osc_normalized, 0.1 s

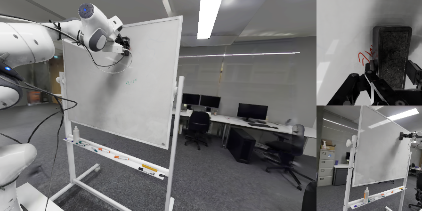R 596 -146 942, 98 21 -4, -21 98 3, 53. Camera -76 -698 669, 92 34 -19, 36 -93 8

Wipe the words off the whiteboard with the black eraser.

[0.000, 0.000, 0.000, 0.000, 0.000, 0.000, 0.69]
